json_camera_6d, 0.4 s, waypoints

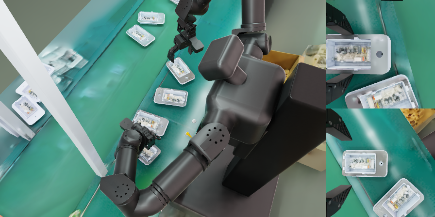R 97 -276 1432, -3 46 89, -85 46 -26, 107. L -91 201 1263, -3 48 88, 67 -64 37, 94. Camera 1219, -1 -50 -86
{"right": {"position": [0.097, -0.276, 1.432], "rotation": [0.524, 0.764, -0.376, -0.851, 0.456, -0.259], "gripper": 0.107}, "left": {"position": [-0.091, 0.201, 1.263], "rotation": [-0.740, -0.599, 0.305, 0.672, -0.642, 0.370], "gripper": 0.094}}

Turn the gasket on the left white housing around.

{"right": {"position": [0.097, -0.276, 1.433], "rotation": [0.524, 0.764, -0.376, -0.851, 0.456, -0.259], "gripper": 0.107}, "left": {"position": [-0.099, 0.195, 1.266], "rotation": [-0.740, -0.600, 0.304, 0.672, -0.641, 0.371], "gripper": 0.088}}
